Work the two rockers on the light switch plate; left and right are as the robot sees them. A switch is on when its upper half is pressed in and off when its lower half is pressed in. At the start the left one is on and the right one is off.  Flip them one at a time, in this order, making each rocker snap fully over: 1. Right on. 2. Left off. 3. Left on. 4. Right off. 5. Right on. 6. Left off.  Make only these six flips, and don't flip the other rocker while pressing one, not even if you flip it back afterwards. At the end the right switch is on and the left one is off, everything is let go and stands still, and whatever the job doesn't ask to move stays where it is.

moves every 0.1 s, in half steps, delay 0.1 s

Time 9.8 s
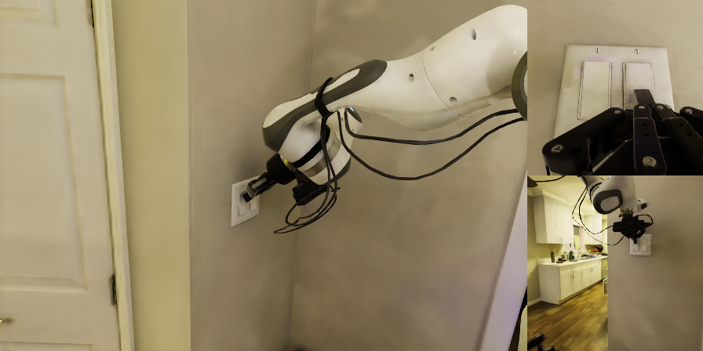C516 R497575458440569540446502416000e592498339

R475504511494502499500
R505504493
R534506476
R555526490
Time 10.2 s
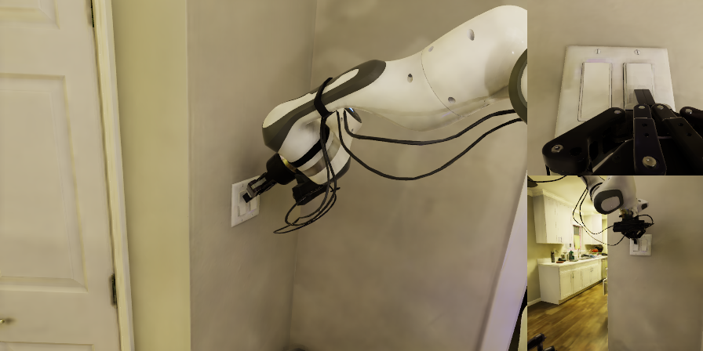C516 R497576458440569540446501416000e592498339

R574546505
R566556527
R550560542
R513546538
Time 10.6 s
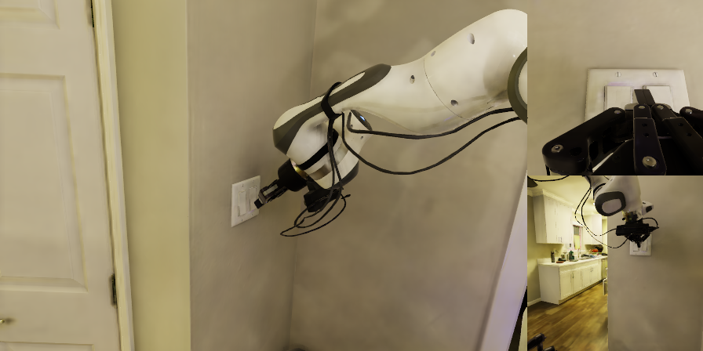C516 R506581461441570540444500417000e592498340

R482528534
R467512528
R464504523
R468502516
